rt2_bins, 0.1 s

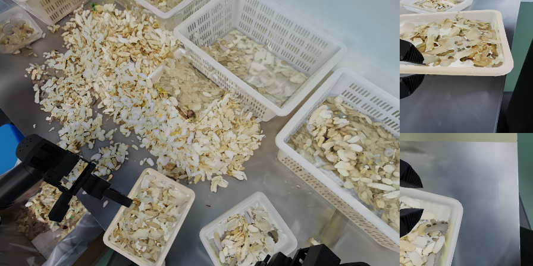R 245 -366 104, -31 13 -94, 38 92 0, 29. L 282 94 60, -7 -68 -73, 6 72 -69, 10. Camera 312 -155 815, 36 15 -92, 38 -93 0

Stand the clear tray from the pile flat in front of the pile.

0 128 128 128 128 128 128 174 127 128 121 127 128 128 255
